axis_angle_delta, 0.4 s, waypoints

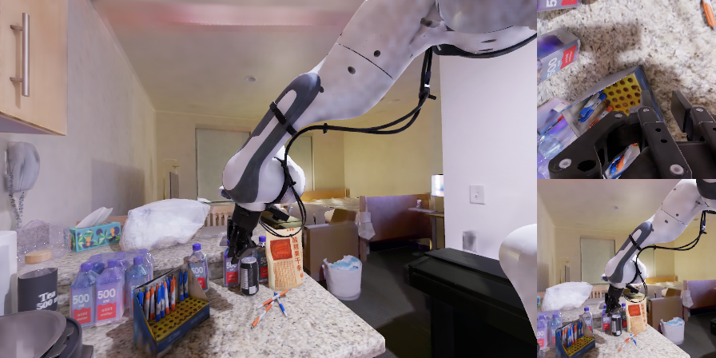R 597 -12 201, 39 5 -92, -91 16 -38, 24. Camera 113 326 417, 70 -71 1, -71 -70 -2

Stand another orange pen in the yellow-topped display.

position: -3.7 -2.9 -4.6; rotation: -0.89 0.32 0.33 27.3; gripper: 2.3
